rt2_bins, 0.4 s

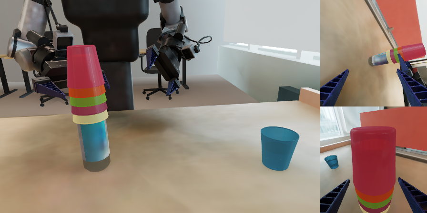R 463 -12 195, 78 61 -14, 62 -79 0, 103. L 291 167 170, 90 -28 -34, 16 -53 83, 103. Camera 965 109 311, -95 8 -31, 10 99 -3

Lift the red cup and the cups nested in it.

0 130 130 128 128 128 128 101 137 118 137 84 129 135 0
